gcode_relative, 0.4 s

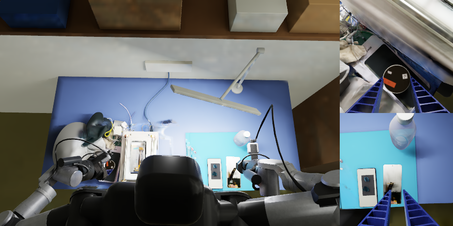R 205 -371 162, 34 0 -94, 0 -100 0, 24. L 198 274 56, 26 -45 -86, -80 -59 7, 49. Camera 50 -23 1340, 32 0 -95, 2 -100 0

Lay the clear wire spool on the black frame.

T1 G91 G1 X0.0 Y0.0 Z0.0 A0.0 B0.0 C0.0 S24.1
T2 G91 G1 X-0.4 Y0.6 Z-6.9 A0.0 B0.0 C0.0 S5.8
